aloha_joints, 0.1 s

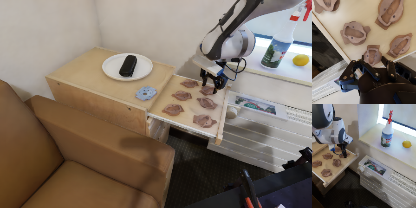R joints 0 51 -2 -100 2 151 66, 641 -20 -25, 1 0 -100, 94 33 1, 70. Camera 45 432 492, 70 -21 -68, -24 -97 5
[0.003, 0.897, -0.027, -1.741, 0.038, 2.643, 1.149, 0.78]

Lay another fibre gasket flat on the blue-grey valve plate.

[0.004, 0.883, -0.027, -1.751, 0.039, 2.639, 1.149, 0.79]
